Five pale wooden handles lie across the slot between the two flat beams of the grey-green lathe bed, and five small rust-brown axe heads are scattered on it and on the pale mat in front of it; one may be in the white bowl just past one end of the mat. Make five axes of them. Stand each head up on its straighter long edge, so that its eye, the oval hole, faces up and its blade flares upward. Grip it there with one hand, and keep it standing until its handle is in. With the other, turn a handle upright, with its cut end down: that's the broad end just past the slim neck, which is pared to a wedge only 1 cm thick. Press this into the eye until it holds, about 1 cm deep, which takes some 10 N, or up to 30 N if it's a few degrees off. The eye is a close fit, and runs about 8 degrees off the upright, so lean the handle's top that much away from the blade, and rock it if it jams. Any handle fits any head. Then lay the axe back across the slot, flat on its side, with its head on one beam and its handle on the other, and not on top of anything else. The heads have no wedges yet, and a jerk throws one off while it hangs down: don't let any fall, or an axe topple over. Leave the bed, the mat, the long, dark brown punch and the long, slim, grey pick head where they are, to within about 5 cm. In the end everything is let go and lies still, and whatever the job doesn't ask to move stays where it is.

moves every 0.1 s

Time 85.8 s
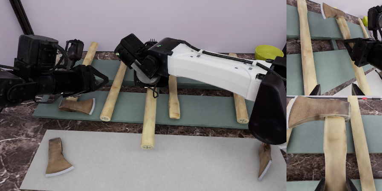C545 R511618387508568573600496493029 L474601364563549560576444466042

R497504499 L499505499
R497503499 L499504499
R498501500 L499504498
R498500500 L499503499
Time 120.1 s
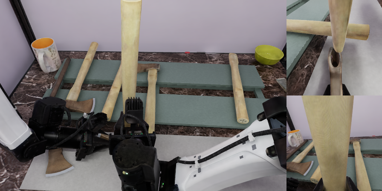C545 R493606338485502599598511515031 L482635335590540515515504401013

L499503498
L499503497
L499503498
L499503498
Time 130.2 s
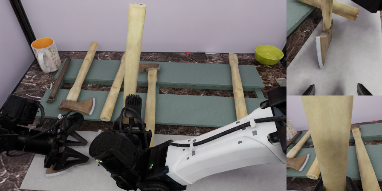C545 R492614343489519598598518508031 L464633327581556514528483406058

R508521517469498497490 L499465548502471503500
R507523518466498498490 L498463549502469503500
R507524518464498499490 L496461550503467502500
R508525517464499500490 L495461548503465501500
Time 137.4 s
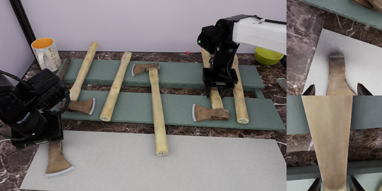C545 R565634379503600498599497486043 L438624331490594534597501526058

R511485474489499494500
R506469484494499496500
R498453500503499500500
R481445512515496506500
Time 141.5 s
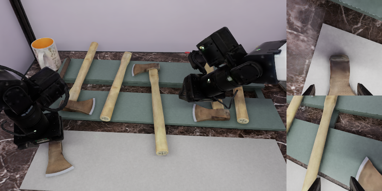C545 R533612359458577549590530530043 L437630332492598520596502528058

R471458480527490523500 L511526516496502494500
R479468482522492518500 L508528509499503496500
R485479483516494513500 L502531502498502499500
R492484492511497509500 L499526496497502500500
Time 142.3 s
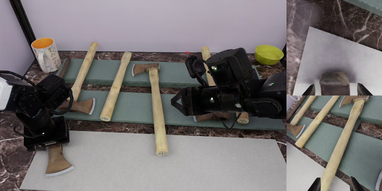C545 R527608351443560556582535545043 L438639335496598517596500528058

R500485502504500504500 L501506497
R500487501504500504500 L500506496
R500492501502500503500 L500505496
L500503497
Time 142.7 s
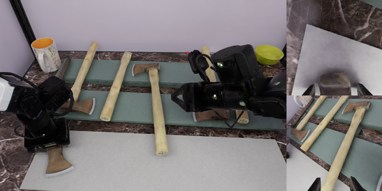C545 R526604351441555558580537547043 L438640334496599516596500527058

R501503500
R501504500
R501504500
R500502500
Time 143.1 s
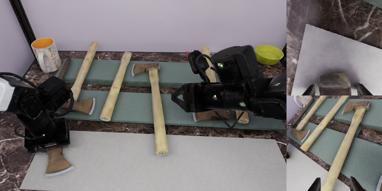C545 R526604351441555558580537547043 L438640334496599516596500527058

hold
R499502499
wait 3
L499500500500499501460
L499500500500500501460
L499500500500499501460
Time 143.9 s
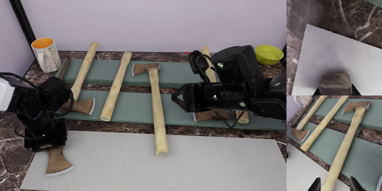C545 R526604351441555558580537547043 L438640334496599516596500526035

L499500500500499500466
L499500500500499500466
L499500500500499500466
R496492496506498505500 L497487495498500501490
R492482491513496511500 L495475491496500503490
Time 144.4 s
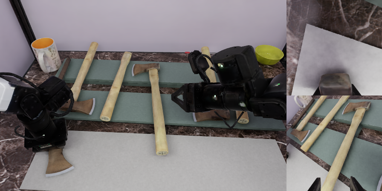C545 R526605351440554559580537547043 L438640334495599515596501526035

R493478477519493517500 L499458497499499500490
R493469464525490521500 L504442506504497498490
R495460456528489525500 L525436524516494489490
R496455454529489527500 L541440535524492482490
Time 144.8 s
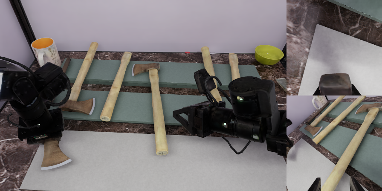C545 R526607337428538558569538561043 L440628335497598517596498528035

R488453461527491526500 L555444537528491476490
R481451467525492525500 L562443540531489471490
R473452483521495521500 L569433545535488466490
R473462493516498516500 L573422549539487462490
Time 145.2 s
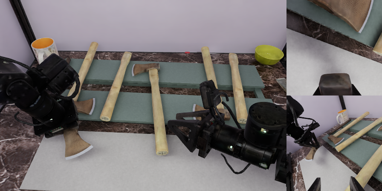C545 R519600327417514554555535576043 L455621339513593535592475531035

R484477501510500509500 L574414548540486459490
R490480504506501507500 L575409546539486457490
R495478504505502506500 L571404542538485456490
R496480503504502505500 L567399539537485454490
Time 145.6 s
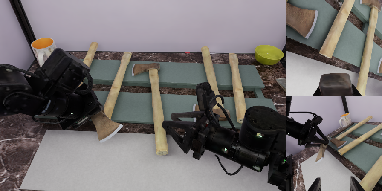C545 R517599326416510554554533578043 L474608345533575558579444527035

R496482503504502505500 L560401534534484455490
R496482503504502505500 L554404530532484456490
R496483503504501505500 L550416521528486460490
R496484503503501504500 L547424513526488462490
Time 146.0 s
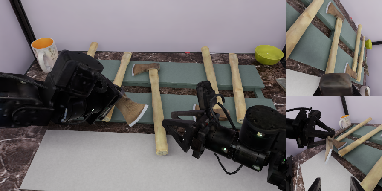C545 R517597327416508554554533578043 L489597347544553573561423519035

R496486502503501504500 L542443503521492470490
R498491501 L536460496516495477490
R499496500 L522464499512496481490
L512462506510495482490
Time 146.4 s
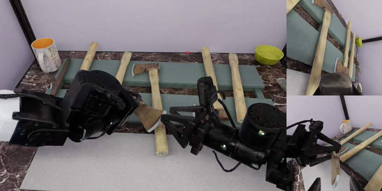C545 R516594327417504555553533578043 L498599342548546575557419513035

L507454511510494481490
L506450514510493480490
L506451513509494481490
L507453512509495481490
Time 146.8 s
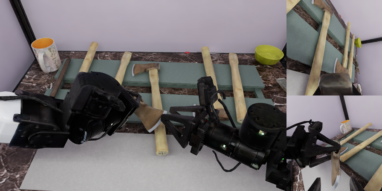C545 R516594327417504555553533578043 L498598342547544577555418513035

L507455511509496482490
L507457510508497483490
L507462508507498486490
L506468506505499488490
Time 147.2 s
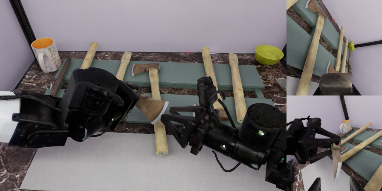C545 R516594327417504555553533578043 L499592344548537580548413511035

L505474504504500491490
L505482502503500493490
L503492500501501497490
L502501499
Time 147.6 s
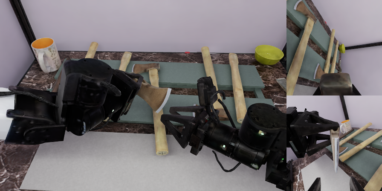C545 R516594327417504555553533578043 L500586346550529581540409508035

L501505498
L501505498
L501505498
L501505498
L501505498
L501505498
L501505498
L501505498
L500504499
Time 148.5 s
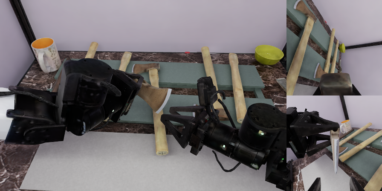C545 R516594327417504555553533578043 L500586345550530581541409508035

L500504499
L500503499
L500502500
hold
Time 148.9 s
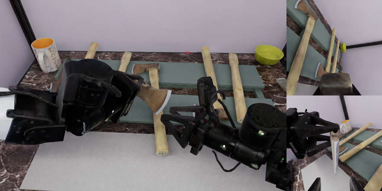C545 R516594327417504555553533578043 L500586345551531581541409509035

hold
R493499505499499499500
R485498511499498498500
R479496517
R478497520499499497500
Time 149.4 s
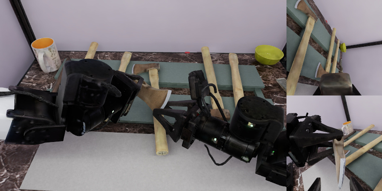C545 R510592330416503554552533579043 L500586345551531581541409509035

R480497522499500498500
R481494523
R488497516
R496501509
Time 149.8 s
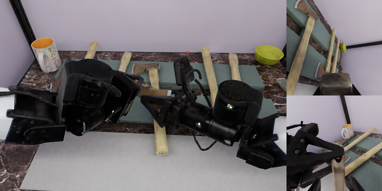C545 R504588337416503555553533578043 L500586345551531581541409509035

R501506503
R502507502
R502506502
R503505502
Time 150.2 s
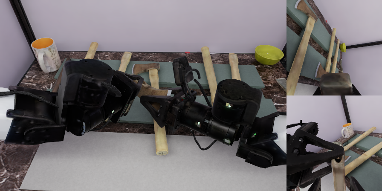C545 R504589337416504554553533578043 L500586345551531581541409509035

R502504502
R502503502
R502502500
R501502500
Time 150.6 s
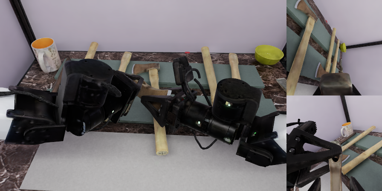C545 R505590337416505554553533578043 L500586345551531581541409509035

hold
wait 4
R501501500501500500460
R501501500501500500460
R501501500501500500475
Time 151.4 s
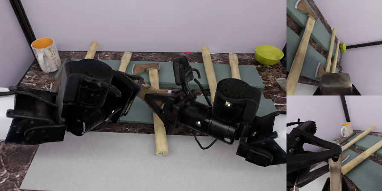C545 R505590337416505554553533578014 L500586345551531581541409509035

R501501499501500500487
R501501499501500500487
R501501499501500500487
hold
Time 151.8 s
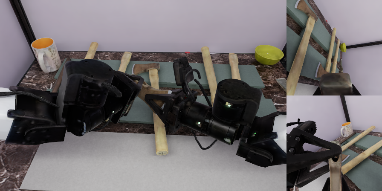C545 R505590337416505555553533578014 L500587345551531581541409509035

hold
R500486500503500504490 L499499500500499500524
R499473500505500509490 L499499500500499500524
R499460500507500513490 L491501490500499503523
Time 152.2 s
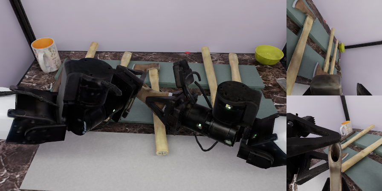C545 R505592337416506554553532578014 L501585345551529581539408508057

R498441500509500519490 L481507479498499509500
R498441500509500519490 L465500478501502517491
R499445501508500518490 L452498480503506526491
R500457496509494510490 L448505505504507534494
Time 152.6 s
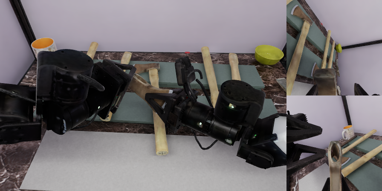C545 R505589337416501554551531580014 L493575341551525582541409503049

R501468491511488504490 L450519527504507541500
R506478486514481498490 L462545553500505548500
R511483481516476495490 L475559563496506550500
R512482475517471495490 L488567565494509550500
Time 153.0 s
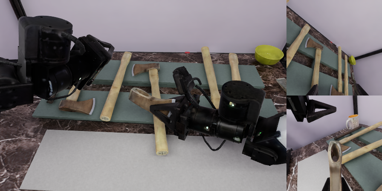C545 R509598335410514540543521588014 L481575362537532587566425499049

R510478470518467496490 L493571564493511549500
R508478465519464497490 L497572559493512547500
R507483462519463497490 L500570556495513545500
R510492460517462497490 L503570556496514542500
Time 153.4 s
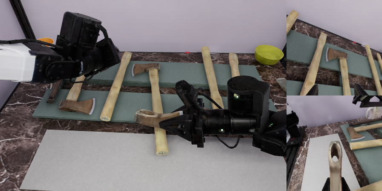C545 R513605327404525514517510598014 L480592384525546585590456497049

R514499459516461497490 L503572557496514541500
R518503460514460499490 L501571554496512538500
R520507459513459500490 L499569551496512535500
R519512462510460502490 L498560538495510529500
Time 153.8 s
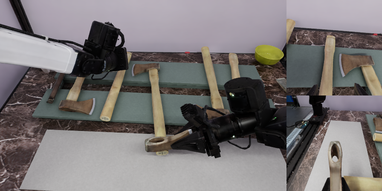C545 R520614317408535485485501599014 L483609403517551584598486489049

R518518464508461503490 L496552528495508524500
R514520475505466505490 L495538512494505516500
R511517484504471507490 L495529501494503511500
R503508493502479510490 L494524494493502508500
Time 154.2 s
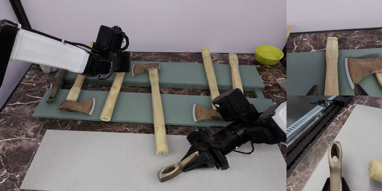C545 R527630310418543463459499591014 L483614410515552584599497484049

R497501498501485511490 L493523493493501507500
R495502498498491508490 L493524493493501506500
R494505499496495506490 L493525493493501506500
R495501499495497504490 L493525493493501506500
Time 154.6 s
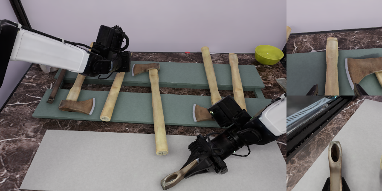C545 R528636310419542458453497588014 L483615410515552584599498484049

R497503499494499499490 L493523493493500505500
R499504499495500497490 L494519493494500504500
R500504499495500496490 L496512494495500503500
R499504499495501496490 L498507495497500502500
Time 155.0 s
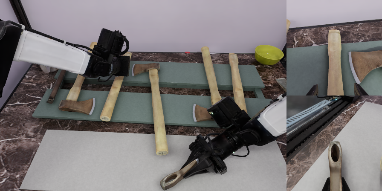C545 R528636310419540458452496588014 L482619409513557582599501484049

R499504499495501496490 L498505496
R500504499495501496490 L499502498
R500504499495501496490
R500504499495501495490
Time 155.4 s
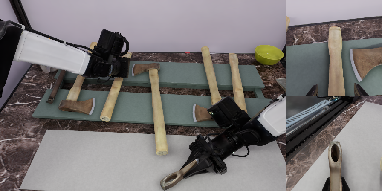C545 R528636310419540457452497588014 L482620408512558581599502484049

R500504499495501496490
R500504499496501496490
R500504499496501496490
R500504499497501496490
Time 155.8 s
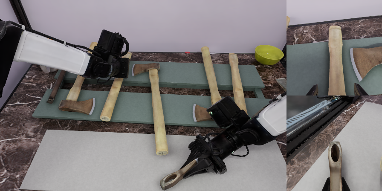C545 R528636310419540457452498588014 L481621408512558581599502484049

R501504500497501496490 L501498500
R501504500497501496490 L501498500
R501504500498501497490 L501498501
R501504499499501497490 L501498501
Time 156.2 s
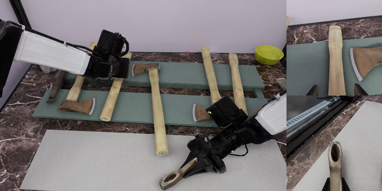C545 R527636310419540456452500588014 L481621408512558581599502484049

R502504500
R502504500
R502504500 L502504506502500499500
R502503499 L504511512
R501503500 L504519517
R501503500 L504525520
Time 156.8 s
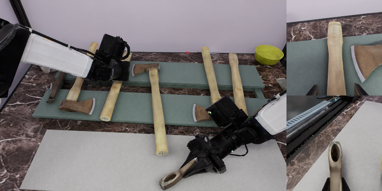C545 R527636310419540456452500588014 L482627409511559580599503484049

R501503500 L504522523503500498500
R501502500 L505515524504500497500
R501502500 L506503520505500496500
R501502500 L505502513502501498500
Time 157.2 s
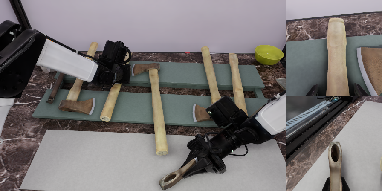C545 R527636310419540456453500588014 L482631414511557581599502485049

R501502500 L503504507
R501502500 L502504505
R501502500 L502504504
R501502500 L502504504
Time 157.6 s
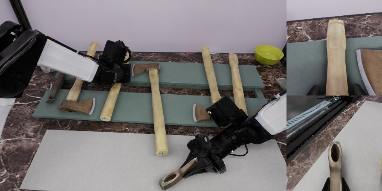C545 R527636310419540456453501588014 L482631415511557582599502485049

R501502500 L502504504
R501502500 L501504502
R501502500 L500504500
R501502500 L500504499
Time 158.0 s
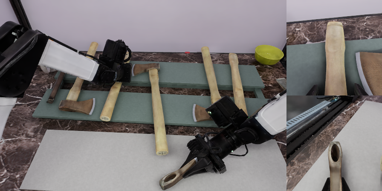C545 R527636310419540456453501588014 L483631416512556582599501485049

R501502500 L500504498
R501502500 L499504499
R501502500 L499504499
R501502500 L499504499
R501502500 L499504499
R501502500 L499503499
R501502500 L499504498
R501502500 L499504498499500500460
R501502500 L499503498499500500460
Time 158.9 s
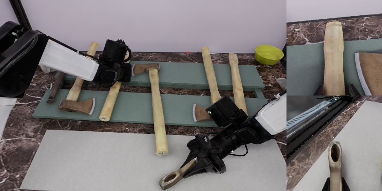C545 R527636310419540456453501588014 L483631416513556582599501484032

R501502500 L498504498499500501466
R501502500 L498504498499500501472
R501502500 L499504498499499501472
R501502500 L499504498499499501472
R501502500 L497493492
R501502500 L496482487
R501502500 L495469480498498500490
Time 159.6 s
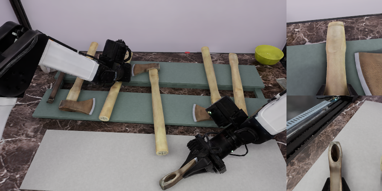C545 R527636310419540456453501588014 L483631416513557582599501484029

R501502500 L494456473
R501502500 L498453460492498497490
R501502500 L503450452489497494490
R501502500 L512448439483495488490
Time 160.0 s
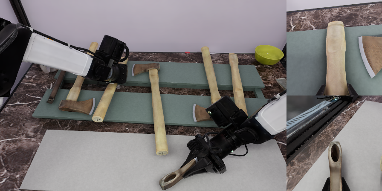C545 R527636310419540456453501588014 L479629406509567573599502486029

R501502500 L519447426478494484490
R501502500 L523444416475493482490
R501502500 L523441411473492481490
R501502500 L523440411472492481490
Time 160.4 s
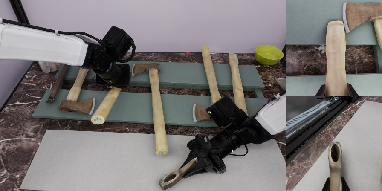C545 R527636310419540456453501588014 L485621383513584553599489492029

R501502500 L523439411472491480490
R501502500 L522439411471490481490
R501502500 L522439411471489481490
R501502500 L521439410470489482490
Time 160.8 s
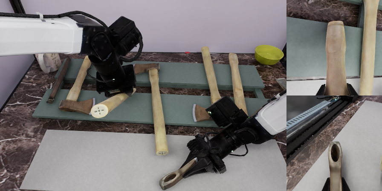C545 R527636310419540456453501588014 L491612359520594527597478505029

R501502500 L520440408470489483490
R501502500 L518438407469489485490
R501502500 L517436406468490485490
R501502500 L519436409467491486490
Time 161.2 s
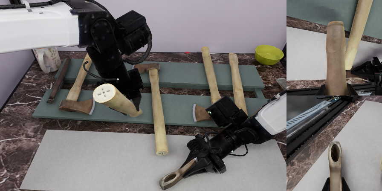C545 R527636310419540456453501588014 L497603335526596500594474521029

R501502500 L519438411467491486490
R501502500 L525446418467493487490
R501502500 L530452424467494487490
R501502500 L534462437470496488490
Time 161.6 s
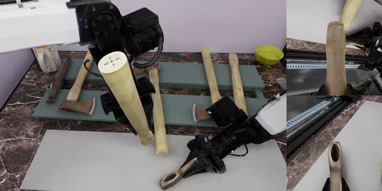C545 R527636310419540456453501588014 L504594315534591474591476534029

R501502500 L536472449473497489490
R501502500 L531486464480498492490
R501502500 L525494475486499493490
R501502500 L519495485493500492490
